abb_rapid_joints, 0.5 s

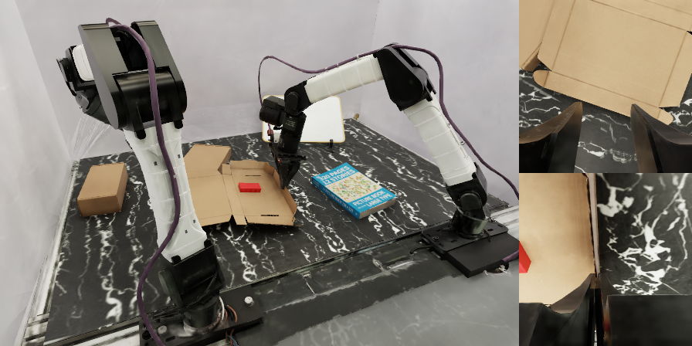R joints 38 130 102 -54 -8 46, 326 3 32, 5 19 -98, -13 -97 -19, 1. L joints 18 103 89 -80 48 98, 340 308 173, 19 -73 -66, -98 -21 -5, 42. Camera -352 336 506, 80 -31 -51, -36 -93 0
T_ROB_R: MoveAbsJ [37.7,129.5,102.5,-54.1,-7.6,45.8], vmax, fine, tool0;
T_ROB_R: g_MoveTo 1.4;
T_ROB_L: MoveAbsJ [18.3,103.3,89.3,-80.3,48.3,98.4], vmax, fine, tool0;
T_ROB_L: g_MoveTo 42.4;

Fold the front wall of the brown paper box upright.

T_ROB_R: MoveAbsJ [39.9,130.9,104.9,-64.0,-2.3,39.1], vmax, fine, tool0;
T_ROB_R: g_MoveTo 0.0;
T_ROB_L: MoveAbsJ [19.4,108.4,91.5,-89.5,50.0,112.3], vmax, fine, tool0;
T_ROB_L: g_MoveTo 42.2;
